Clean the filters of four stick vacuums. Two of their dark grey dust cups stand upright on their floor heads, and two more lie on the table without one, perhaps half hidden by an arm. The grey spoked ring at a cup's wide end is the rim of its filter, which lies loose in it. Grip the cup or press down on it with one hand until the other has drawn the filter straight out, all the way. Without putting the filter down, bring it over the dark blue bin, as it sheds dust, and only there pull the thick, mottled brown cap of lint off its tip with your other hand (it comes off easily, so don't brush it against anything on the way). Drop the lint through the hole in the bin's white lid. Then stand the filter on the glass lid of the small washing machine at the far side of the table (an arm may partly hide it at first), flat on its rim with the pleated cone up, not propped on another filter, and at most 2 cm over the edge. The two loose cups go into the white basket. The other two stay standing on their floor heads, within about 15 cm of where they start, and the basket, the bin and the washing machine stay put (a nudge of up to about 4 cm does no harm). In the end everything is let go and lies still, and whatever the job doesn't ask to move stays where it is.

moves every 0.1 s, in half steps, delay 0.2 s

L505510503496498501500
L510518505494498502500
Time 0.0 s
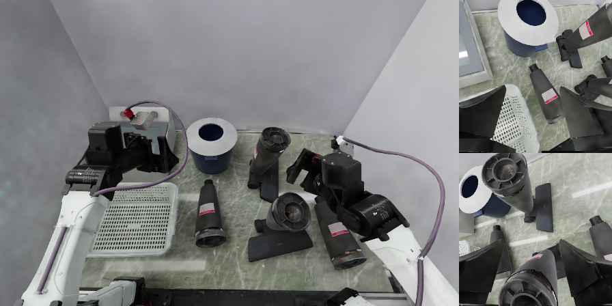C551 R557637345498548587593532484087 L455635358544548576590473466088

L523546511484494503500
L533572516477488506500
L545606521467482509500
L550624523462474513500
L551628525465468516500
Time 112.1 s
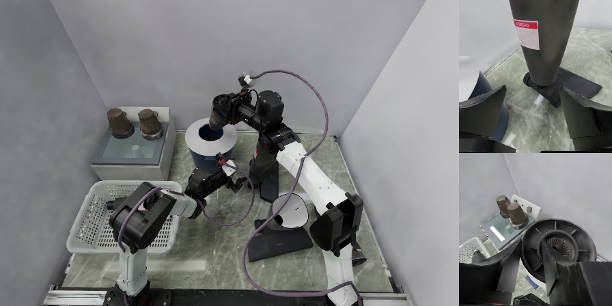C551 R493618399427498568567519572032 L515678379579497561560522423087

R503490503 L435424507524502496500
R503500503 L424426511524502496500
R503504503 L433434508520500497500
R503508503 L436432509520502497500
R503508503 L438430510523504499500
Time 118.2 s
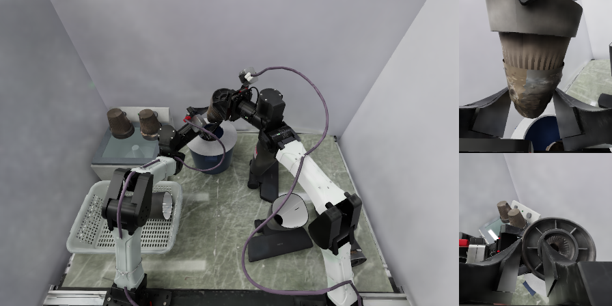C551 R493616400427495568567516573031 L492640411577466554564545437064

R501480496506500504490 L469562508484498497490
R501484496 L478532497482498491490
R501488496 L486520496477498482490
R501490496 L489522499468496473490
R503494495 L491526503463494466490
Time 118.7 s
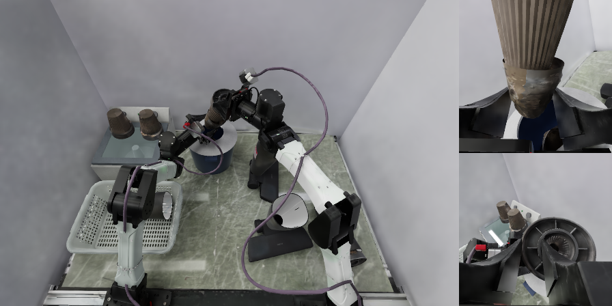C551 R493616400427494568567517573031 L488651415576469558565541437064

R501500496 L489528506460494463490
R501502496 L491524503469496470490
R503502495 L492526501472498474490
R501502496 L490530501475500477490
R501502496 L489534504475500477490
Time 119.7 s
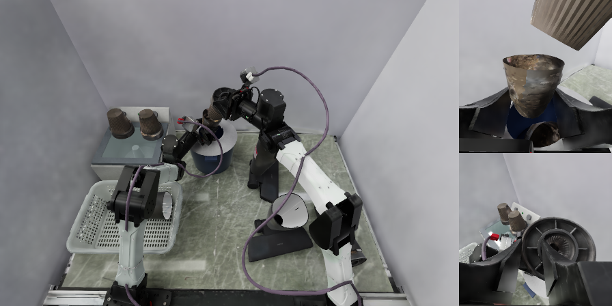C551 R493614400427492568567516573031 L485657418563469572577508436063

R498508501 L496512493493504492490
R498508501 L497508492496504493490
R498506501 L495506491496504493525
L495506491496504495525
L497506491498504494523
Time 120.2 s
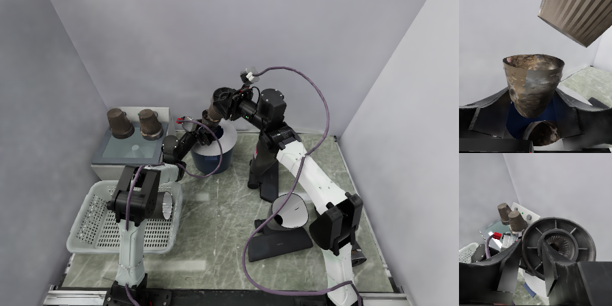C551 R493614399427492568567516573031 L485658419561470573577503436064

L501504491
L501498496
hold
hold
hold
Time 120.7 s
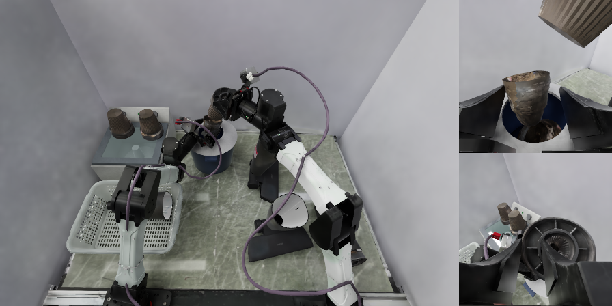C551 R493615399427493568567516573031 L485658418561469572576500435087

hold
hold
hold
hold
hold
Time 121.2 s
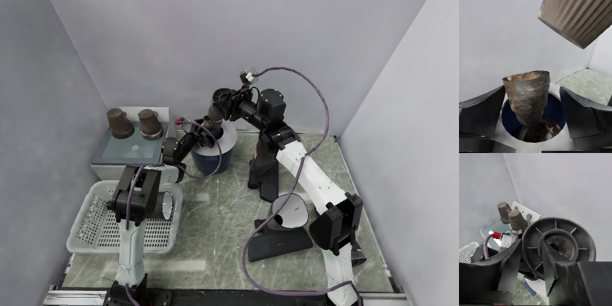C551 R493615399427493568567516573031 L485658418562468572576500435087

R510494503497500503490 L498488501
R517490507496502508490 L498476501
R542480513490506520490 L499448503
R568468521485510530490 L499420503499498503500
R594462527477512546490 L502406512491496505500
R620454536474516555490 L504392518488492508500
R626456535471518565490 L506396525479486513500
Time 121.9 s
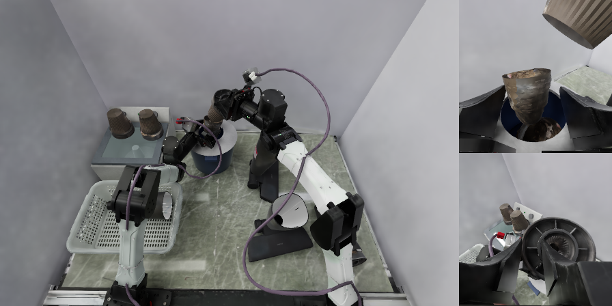C551 R495615400428493569566525571031 L486659418562472573576497435087

R618462532469516570490 L510416528470480518500
R602476527466512575490 L508444529458474525500
R591488526464510580490 L510468524451472529500
R580502526461508585490 L506484513448470532460
R573508524460508587490 L497490503446468535460
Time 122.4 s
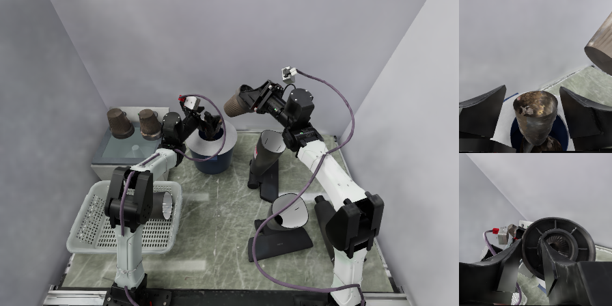C551 R516612406440486579558560555031 L487647426558488581580494441087

R563512519461506591490 L489500491447466537460
R556508515462506595490 L483516487446466539464
R550506511466504594490 L483544480450470538468
R549502509470504592490 L482566479451474536482
R546498505475504582490 L481572475460480531500
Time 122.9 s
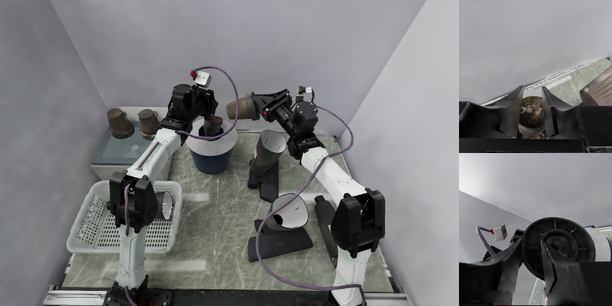C551 R525620410451485586524592530031 L488637428544516588590494456023

R544498506480506572490 L483552476470486523500
R540494506487506555490 L487526479482490517500
R535494505493506541490 L491500486493494511500
R531492504496506527490 L497488491501498508500
R527496504499506517490 L502484493502500506500
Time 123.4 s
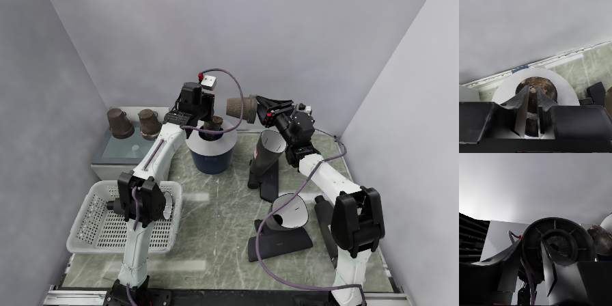C551 R528623411459482589486598513031 L486648426532540586594497466013

R525500504500506513490 L504484494504500505500
R524502502501506508490 L505482496504500505500
R522504503500506506490 L506486498
R520504504501504504490 L502490499
R518496502
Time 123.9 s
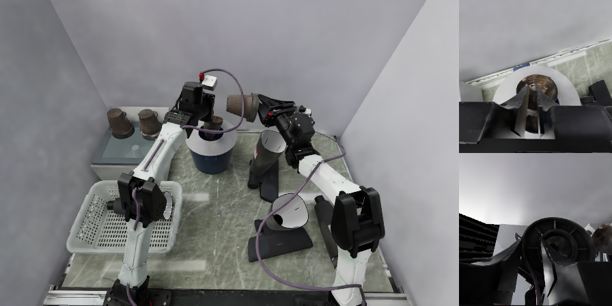C551 R529622411461480590478597512031 L486647425531541586594500466013

R511492501 L496504501
R504496499 L496504501
hold
R495502497
R496500499
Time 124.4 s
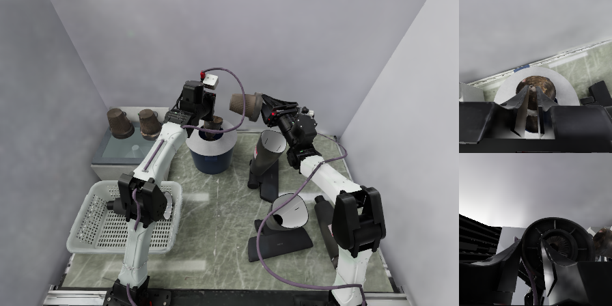C551 R532622412464478591477596514031 L486646425531540586594501466013

R495500497
R496500499
R496500499
hold
L500512500
L501520497496500501500
L501532496492500503500
L501526496492500503500
L499534496491500503500
L498548494487500504500
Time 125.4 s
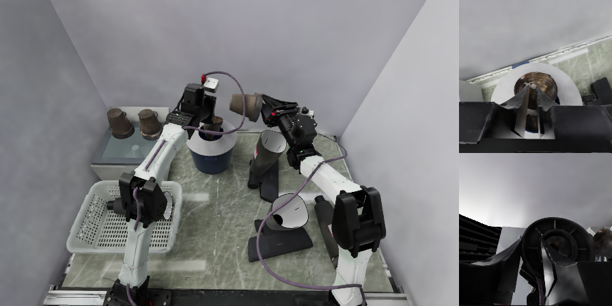C551 R532622412464478591477596514031 L486650424530543585594501466013

L498562494485498505500
L500572494481500506500
L500574494481500506500
L498572494481500506500
L497570491481498506500
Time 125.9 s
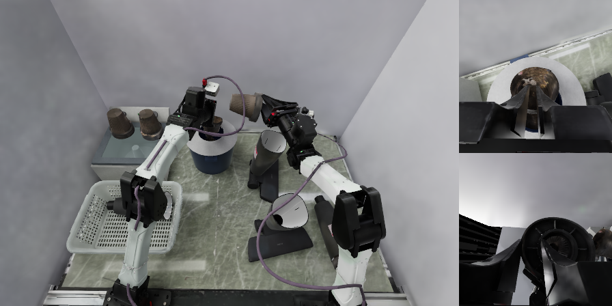C551 R532622412464478591477596514031 L486656424530548583594501466013

L497570491481498506500
L497570491481498506500
L498568488480500505500
L498568488480500505500
L497570486480500505500
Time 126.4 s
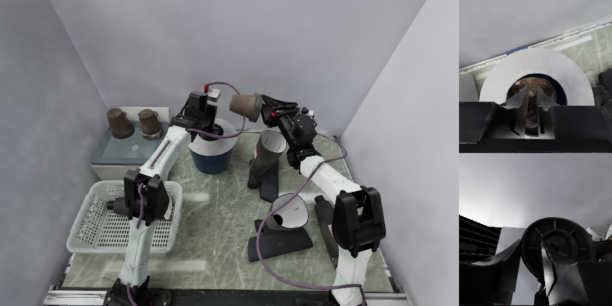C551 R532622412464479591477596513031 L486663424528553580594501466013

L497574486479500507500
L497578484477498508500
L496582482475498508500
L495582480475500506500
L497586478473500507500
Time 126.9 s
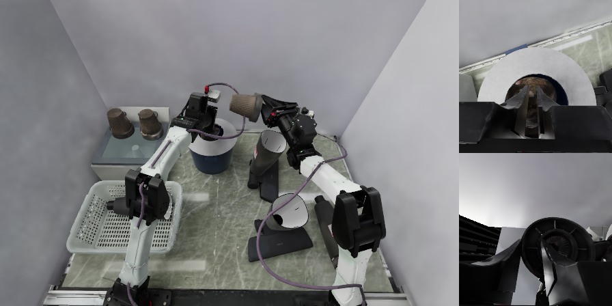C551 R532622412464479591477596513031 L486665424528553580594501466013

L497590478471500508500
L494590477472500510500
L494588477472500510500
L493586473472498510500
L493586473472500510500
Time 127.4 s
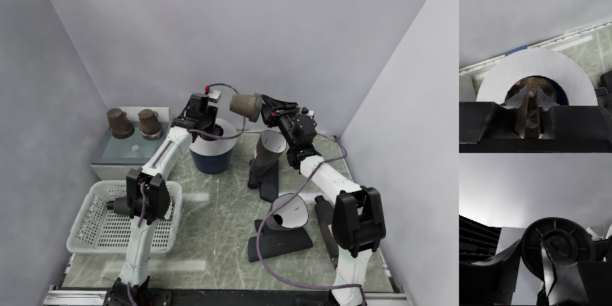C551 R532622412464479591477596513031 L486665425528553580594501466013

L493586473472500510500
L495586472471500508500
L493584473473500507500
L493578473473500507500
L490576472473498509500
L490576470473500509500
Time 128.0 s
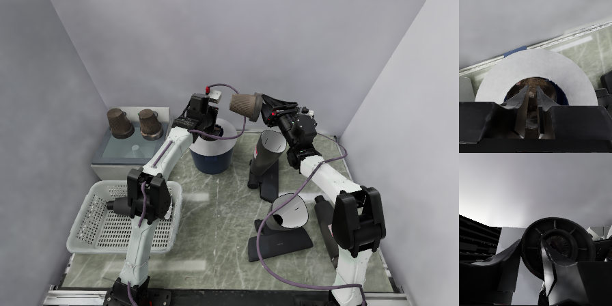C551 R532622412464479591477596513031 L487666426528553580594501466013

L490574472473498509500
L490574470473500509500
L490572470473500509500
L490572470473500509500
L490572470473500509500
L490572470473500509500
L490572470473500509500
L490572470473498509500
L490572470473498509500
L490572470473498509500
L500500500500500500500
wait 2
L499506496
L496498495
L496488493
L492470488499500498540
L488452483501500497540
L485446482501498497540
L489440479501500497536
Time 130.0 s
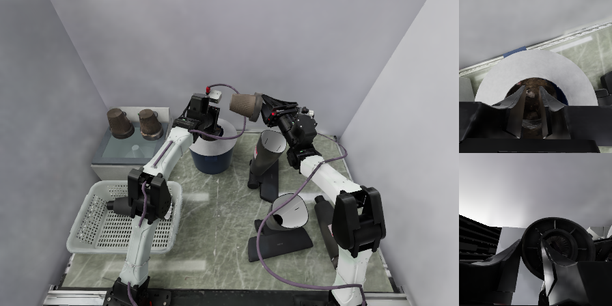C551 R532622412464479591477596513031 L487666426528553580594501466037

L489440480503500497532
L490442482503500497519
L486442490508498497500
L487442492508498497500
L487440494509498497500
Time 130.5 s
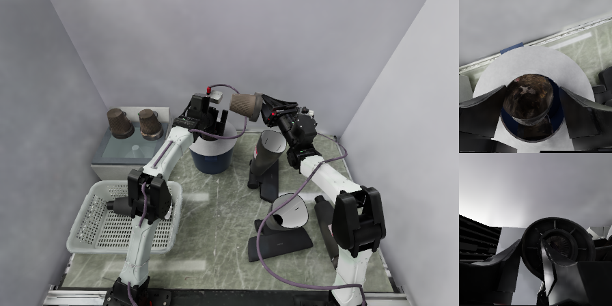C551 R532622412464479591477596513031 L488666424529555578594501465086

L487440494509498497500
L488440496509498497500
L490440497511498494500
L492440501513498494500
L497444505515500493500
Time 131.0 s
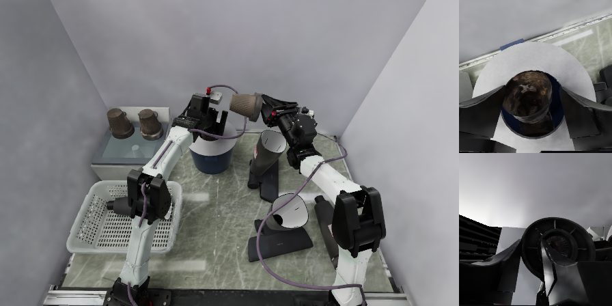C551 R532622412464479591477596513031 L487666423528557577594501466087

L501452510515500493500
L503468514511500494500
L505486515507500496500
L506498513
L508502510
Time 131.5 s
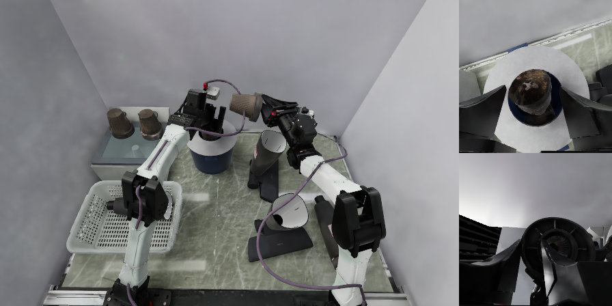C551 R532622412464479591477596513031 L485659421528554579594501466087

L507510508
L506512504
L505516503
L503516503
L503516503
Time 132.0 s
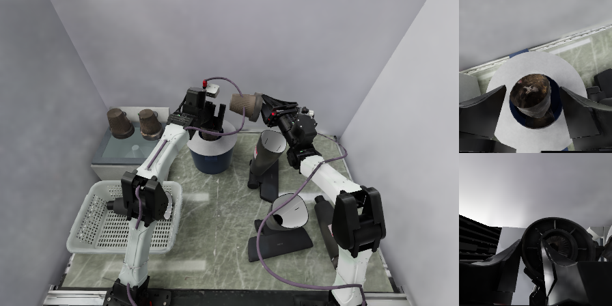C551 R532622412464479591477596513031 L486657423529551581594500466087

L503516501
L502520499
L500518500
L499514498
L499510498
L499506498
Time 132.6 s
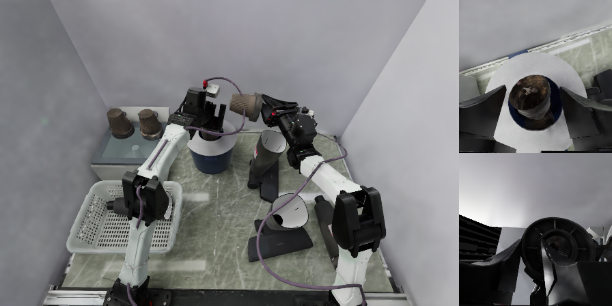C551 R532622412464479591477596513031 L486658423529551581594500466087

L499504498
L499504498
L499504498
L499504498
L499504498
L499502498
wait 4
L500496500
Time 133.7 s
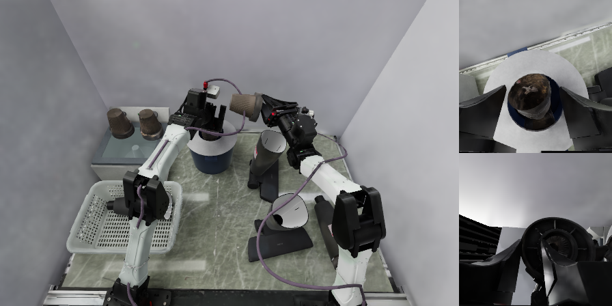C551 R532622412464479591477596513031 L486659423529552580594500466087

L500496500
L499496496503500501460
L496494493504500501460
L492494484504500501460
L486486477504500501464
L479460469509498501468
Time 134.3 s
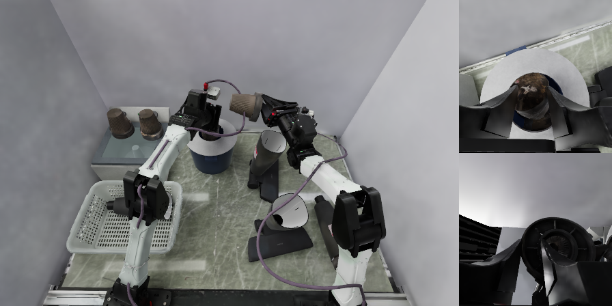C551 R532622412464479591477596513031 L486662423529554579594499466047

L475448462509498501480
L467460458507496502500
L465468459505496503500
L463476460503496503500
L461484458502494506500
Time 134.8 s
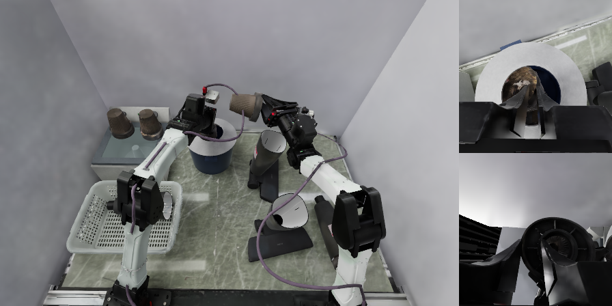C551 R532622412464479591477596513031 L486661419532552579593498464014

L463496460500496506500
L469506460500496506500
L476516474498498507500
L482526483494498508500
L490532495492498509500
